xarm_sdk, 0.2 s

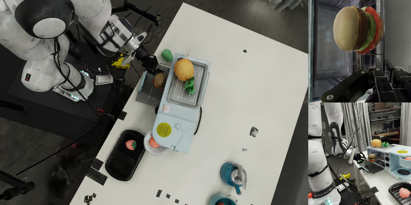R 408 188 93, 81 -35 -47, -50 0 -87, 12. Camera 497 -180 947, -7 22 -97, 96 29 0
arm.set_servo_cartesian([407.6, 187.7, 93.4, -118.2, -10.2, -107.7])
arm.set_gripper_position(120)

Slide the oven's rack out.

arm.set_servo_cartesian([409.3, 188.5, 95.4, -118.2, -10.1, -107.4])
arm.set_gripper_position(1)
